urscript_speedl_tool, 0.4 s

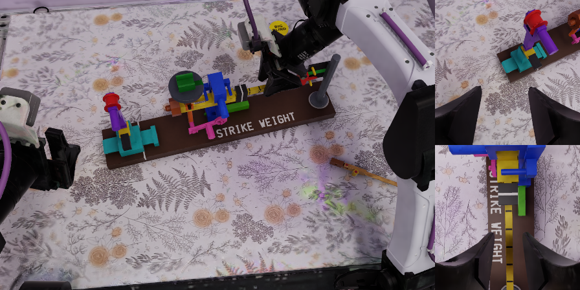R 86 666 441, -70 69 -17, -24 -1 97, 34. L -263 580 270, 18 44 88, 98 0 -20, 53. Camera 813, -1 91 42, 100 1 0

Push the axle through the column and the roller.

speedl(in_tool([0.001, -0.004, 0.033, -0.01, 0.03, -0.01]), a=5) # right
rq_move(156) # right
speedl(in_tool([0.000, 0.000, 0.000, 0.00, 0.00, 0.00]), a=5) # left
rq_move(96) # left
